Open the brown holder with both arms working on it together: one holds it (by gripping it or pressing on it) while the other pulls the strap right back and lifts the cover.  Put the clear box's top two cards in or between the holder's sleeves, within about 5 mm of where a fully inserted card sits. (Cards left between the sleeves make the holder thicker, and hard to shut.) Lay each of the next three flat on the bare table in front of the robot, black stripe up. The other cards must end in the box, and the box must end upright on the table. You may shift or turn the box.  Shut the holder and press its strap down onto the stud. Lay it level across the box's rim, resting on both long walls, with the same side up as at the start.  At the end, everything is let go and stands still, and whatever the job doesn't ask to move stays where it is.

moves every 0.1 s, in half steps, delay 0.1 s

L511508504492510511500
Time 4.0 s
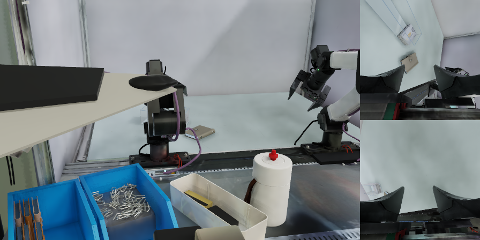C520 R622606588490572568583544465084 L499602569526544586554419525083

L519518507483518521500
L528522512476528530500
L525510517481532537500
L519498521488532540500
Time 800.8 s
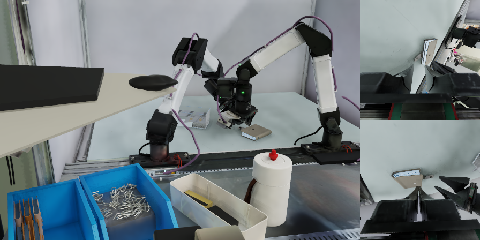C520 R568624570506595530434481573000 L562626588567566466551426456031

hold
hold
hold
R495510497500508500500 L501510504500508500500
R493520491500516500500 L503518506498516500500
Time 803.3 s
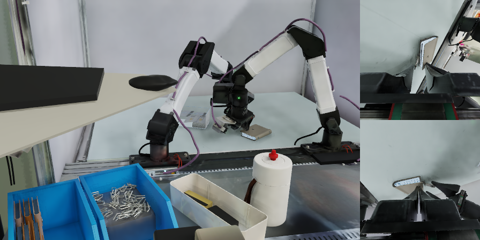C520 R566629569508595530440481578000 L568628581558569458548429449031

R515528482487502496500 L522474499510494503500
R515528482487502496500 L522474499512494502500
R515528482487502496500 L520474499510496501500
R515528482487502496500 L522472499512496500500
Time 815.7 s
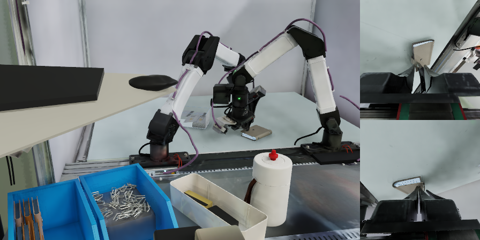C520 R566630569508595530440481578000 L573625578546584471556447436024

R513524482488502498500 L480500531506496501500
R513526482487502496500 L482502531506496501500
R513526482488502498500 L484504531506496501500
R513526482488502498500 L486504528506496501500
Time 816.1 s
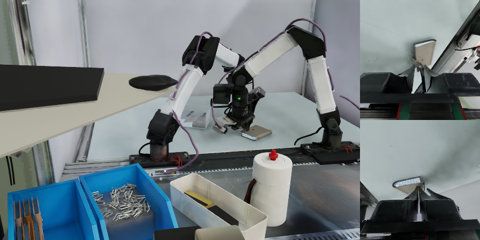C520 R566630569508595530440481578000 L572626579546584471556447436024

R513526482488502498500 L486502528506496501500
R513526482488502498500 L486498528506496501500
R513526482488502498500 L486498528506496499500
R513526482488502498500 L486498528506496499500
R513526482488502498500 L486498528506496501500
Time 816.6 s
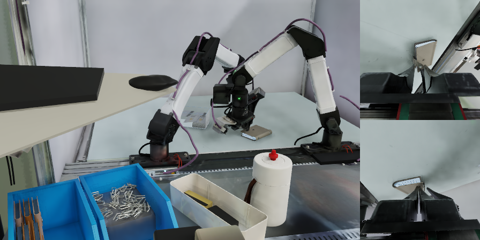C520 R566630569508595530440481578000 L572626579546584471556447436024

R513526482488502498500 L488498526506496501500
R513526482488502498500 L491498520506498501500
R513526482488502498500 L500496512
R513526482488502498500 L505494505
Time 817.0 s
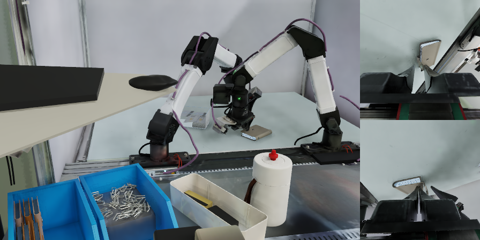C520 R566630569508595530440480577000 L570627582545585473558449436024

R513526482488502498500 L506494501
R513526482488502498500 L506494499
R513526482488502498500 L506496497
R513526482488502498500 L504494497
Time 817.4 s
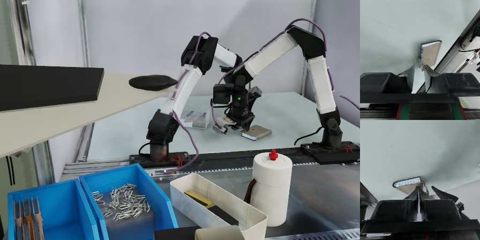C520 R566630569508595530440480577000 L570627583545585474558450435024

R513526482488502498500 L504496497
R513526482486502498500 L502496498
R513526482486502498500 L502496498
R513526482488502498500
R513526482488502498500
R513526482486502498500
R513526482486502498500
R513526482488502498500
R513526480488500498500
R513526480486500498500 L498492502
R513526482488502498500 L495486505
R513526482488502498500 L493476509
R513526482488502498500 L489470506
R513526482486502498500 L484472504
R513526482486502498500 L478476503
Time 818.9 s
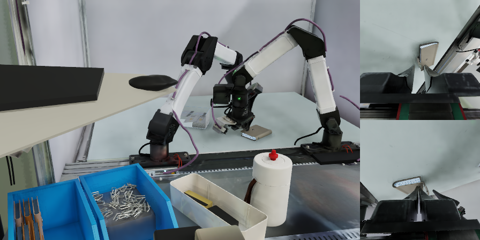C520 R566630569508595530440480577000 L571623585547585476557450434024

R513526482488502498500 L476482503494500503500
R513526480488502498500 L476488503494500503500
R513526480488502498500 L475500506492500503500
R513526482488502498500 L473508506492502503500
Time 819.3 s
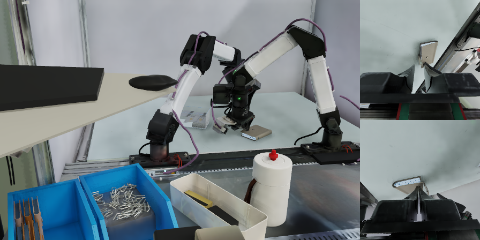C520 R566630569508595530440480577000 L569620587547585477557451434024

R513526482486502498500 L477520505494502503500
R513526482486502498500 L480530501492502503500
R513526482485502496500 L485532494492502503500
R513526480486502498500 L489534492492502503500
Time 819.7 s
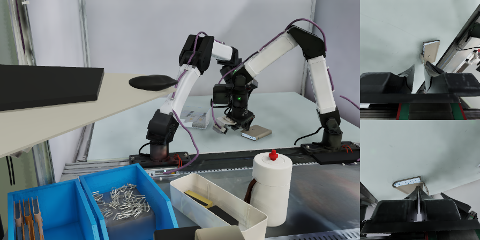C520 R566630569508595530440480577000 L567620589547585477557451434024

R513526480486500498500 L491538491492502503500
R513526480486502498500 L490542489492502503500
R513526480486502498500 L490542489492502503500
R513526480486502498500 L490542487492502503500
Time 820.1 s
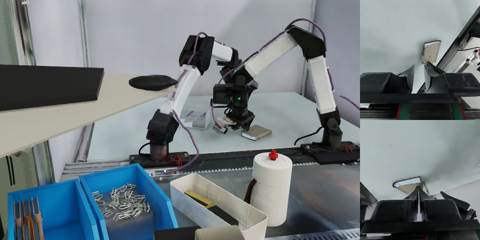C520 R566630569508595530440480577000 L567622589547585477557451434024

R513526480486500498500 L492540489492500501500
R513526480486502498500 L492536489492500501500
R513526480486502498500 L492532489492500501500
R513526480486502498500 L494526489492500501500
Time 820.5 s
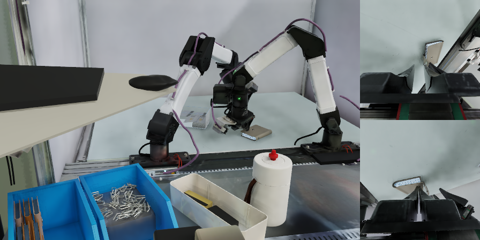C520 R566630569508595530440480577000 L567624589547585477557451434024

R513526480486500498500 L494524489492500501500
R513526480485500496500 L492524487492500503500
R513526480485502496500 L492524487492500503500
R513526480486502498500 L492522489492500501500
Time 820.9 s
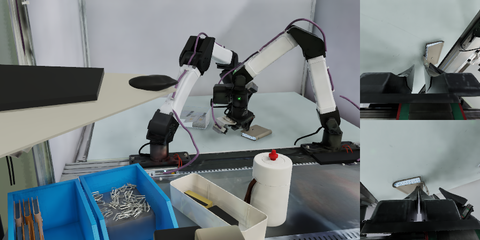C520 R566630569508595531440480577000 L567625589547585477557451434024

R513526482486502498500 L497514492
R513526480486502498500 L500506498
R513526480486500498500
R513526480486500498500 L500496502
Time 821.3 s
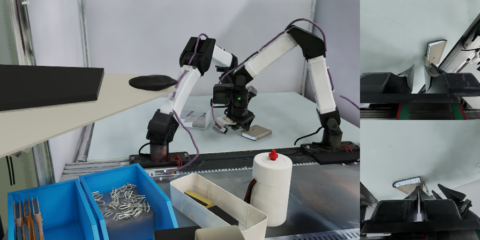C520 R566630569508595531440480577000 L566627587546585474558449436024

R513526480486500498500
R513526480485500496500
R513526480486500498500
R513526480486502498500
R513526480486502498500 L503502493
R513526480486500498500 L506508489
R513526480486502498500 L510508482
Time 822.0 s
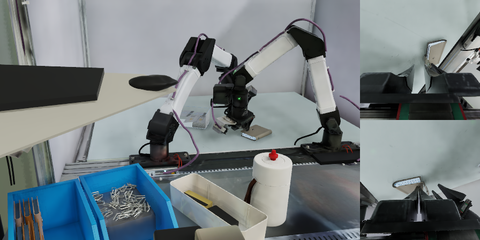C520 R566630569508595531440480577000 L566628587546585474557449436024

R513526480486502498500 L515502480
R513526480486502498500 L520492483
R513526480486500498500 L526484482
R513526480486500498500 L527482480
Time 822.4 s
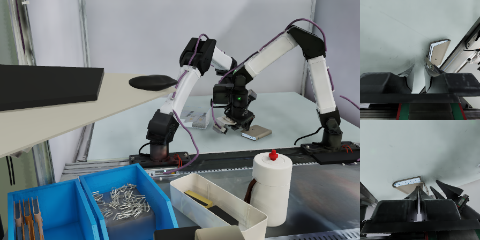C520 R566630569508595531440480577000 L566631586546585473557449436024

R513526480486502498500 L525480480
R513526482486502498500 L521480481
R513526480486502498500 L522476485
R513526480486500498500 L522476485
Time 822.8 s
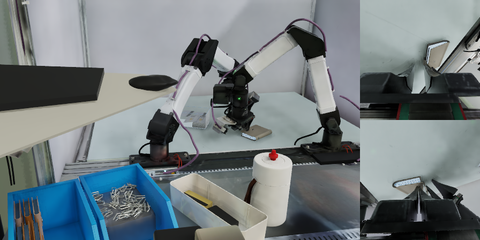C520 R566630569508595531440480577000 L568633583545585472557448436024

R513526480486500498500 L524474482
R513526480486500498500 L525478480
R513526480486500498500 L527480478
R511526480486500498500 L527484478
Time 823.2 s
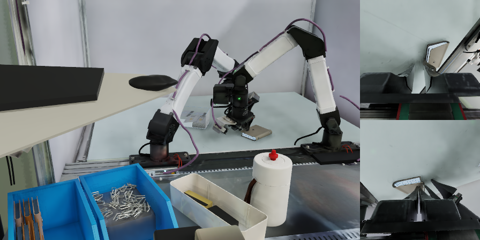C520 R566630569508595530440480577000 L568633583546585473558448437024

R513526480486502498500 L529488476
R513526480486502498500 L529490476
R513526480486500498500 L529492476
R511526480486500498500 L529492476
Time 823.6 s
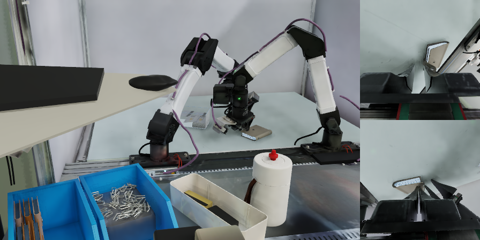C520 R566630569508595531440480577000 L568633583546585474558449437024

R513526480486500498500 L529492476
R513526482486502498500 L529492476
R513526482486502498500 L529492476
R511526480486500498500 L529492476
R511526480486500498500 L529492476
R511526480486500498500 L529492476
R513526480486502498500 L529492476
R511526480486500498500 L529492476
R511526480486500498500 L529492476
R511526480486500498500 L529492476
R511526480486500498500 L529492476
R513526480486502498500 L529492476
R511526480486502498500 L520490485
R513526482486502498500 L511488494
R511526480486500498500 L508482499
R511526480486500498500 L503478506
R511526480486500498500 L503472506
R513526480486502498500 L503466506
R511526480486502498500 L506468499
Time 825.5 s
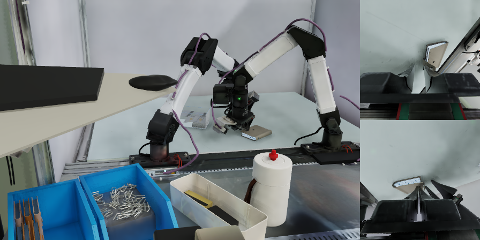C520 R566630569508595531440480577000 L568632583547585474558449437024

R511526480486500498500 L507470495
R511526480486500498500 L508474489
R513526480486502498500 L512474486
R511526480486502498500 L516476484
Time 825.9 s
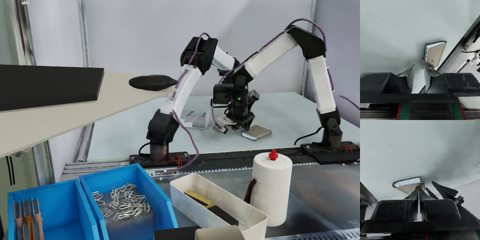C520 R566630569508595531440480577000 L568631583546585474558449437024

R513526480486500498500 L517476481
R513526480486500498500 L517476481
R513526480486502498500 L517478479
R513526482486502498500 L517478477
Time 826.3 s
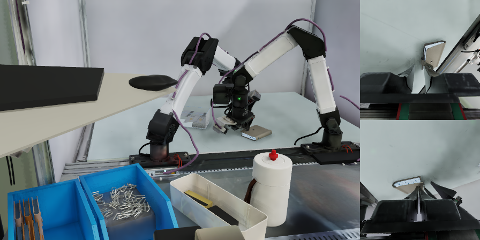C520 R566630569508595531440480577000 L569631583546585473557449436024

R511526480486502498500 L519480475
R511526480486500498500 L521482475
R511526480486500498500 L521482475
R511526480486502498500 L519482475
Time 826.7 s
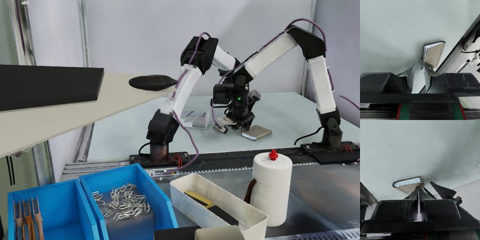C520 R566630569508595531440480577000 L569631582547585474558449436024

R513526480486502498500 L519482477
R511526480486500498500 L519482477
R511526480486500498500 L519482477
R511526480486500498500 L519482477
R511526480486502498500 L517482477
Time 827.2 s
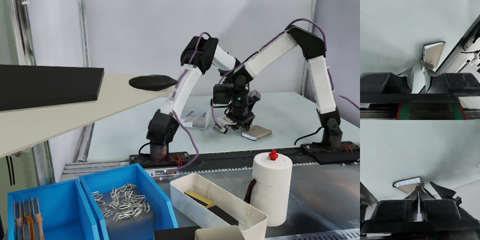C520 R566630569508595531440480577000 L570631582546585475558449436024

R512526482486502498500 L515484480
R512526482486502498500 L510486486
R512526482488500498500 L503494493
R511526480488500498500
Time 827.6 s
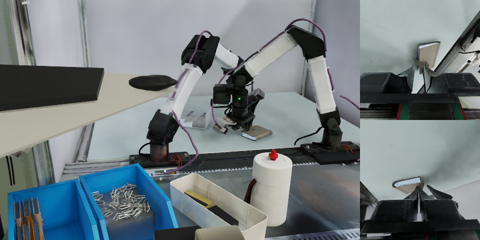C520 R566630569509595530440481578000 L572629580546586476558451435024

R511526480488500498500
R512526482488500498500
R512526484488502498500
R512526484488502498500
R512526482488502498500
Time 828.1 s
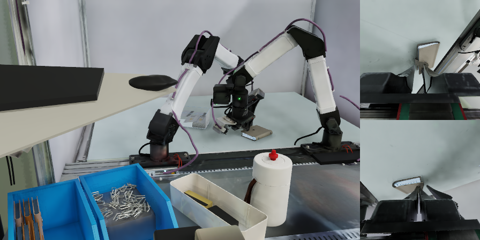C520 R566630569509595530440481578000 L572628579546585475558450435024

R512526482488500498500 L494502501
R512526482488502498500 L494504503
R512526484488502498500 L492504503
R512526484488502498500 L492504503
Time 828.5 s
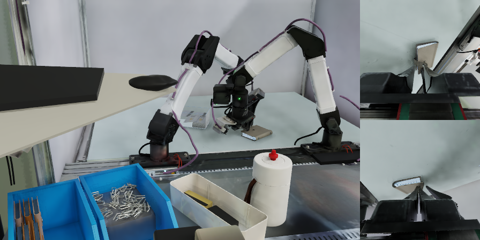C520 R566630569509595530440481578000 L573628579547584474557449436024

R512526482488502498500 L494504503
R512526482488502498500 L494504503
R512526482488500498500 L496506503
R512526484488502498500 L496506503
R512526484488502498500 L495506507
R512526482488502498500 L494508511
R512526482488500498500 L492510511
R512526482488500498500 L490512514
R512526484488502498500 L492514511
R512526484486502498500 L493514509
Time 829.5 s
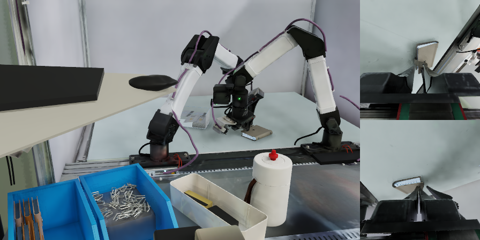C520 R566630569509595530440481578000 L572628579548584474557448437024

R512526484488502498500 L497518507
R512526482488500498500 L499522504503504506500
R511526480486500498500 L500528502503504506500
R512526482486500498500 L498534502503502508500
R512526482488502498500 L499534504503502508500
R512526482488500498500 L496538503503502508500
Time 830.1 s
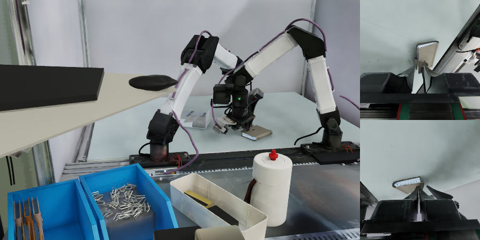C520 R566630569509595530440481578000 L572628579548583473557447437024

R512526482488500498500 L496542501503502510500
R512526484488502498500 L496542501505502509500
R512526482488502498500 L496544501505504509500
R512526482488500498500 L496546501506504511500
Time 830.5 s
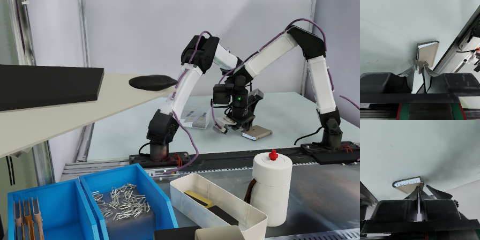C520 R566630569509595530440481578000 L572629579548583473557447437024

R512526482488500498500 L496546501506504511500
R512526484488502498500 L496546501506504511500
R512526484486502498500 L496546501506504511500
R512526484488502498500 L496546501506504511500
R512526482488500498500 L496544501506502511500
R511526480488500498500 L496544501506502511500
R512526482488500498500 L496544501506502511500
R512526484488502498500 L496544501505502509500
R512524484488502498500 L496544501506502511500
R512526484488502498500 L496544501506502511500
R512526482488500498500 L494544501506502511500
R512524482488500498500 L496544501506502511500
R512526482486502498500 L494544501506502511500
R512526484488502498500 L500500500500500500500
R512526482488502498500
R512524482488500498500
R512526482488500498500
R512526484488502498500 L498500502502502502500
R512526482486502498500 L497498507505502503500
R512526484486502498500 L496500511505502503500
R512524482488500498500 L494500513505502503500
R511524480488500498500 L492502515505502503500
R511526480488500498500 L492502517505502503500
R512526482488502498500 L492502517505502503500
R512524484488502498500 L492504517507500503500
R512524484488502498500 L494504515507500503500
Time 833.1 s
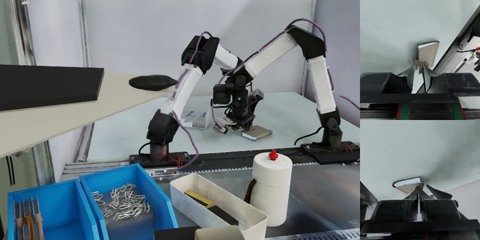C520 R566630569509595530440481578000 L572629579548583472557447437025

R512526484488502498500 L494504515507500503500
R512526482488502498500 L492504513
R512526482486500498500 L494504513
R512524482488500498500 L496504511
R512524482488502498500 L496504511
R512526482488500498500 L497502508
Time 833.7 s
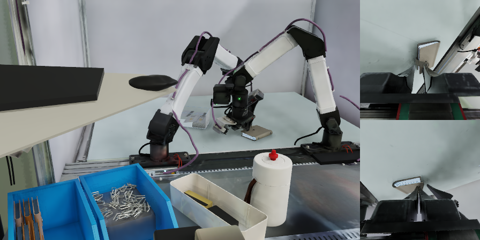C520 R566630569509595530440481578000 L572629579547584473557448436025

R512526484486502498500 L501502506
R512526484486502498500 L503500504
R512524482488500498500
R511526480488500498500
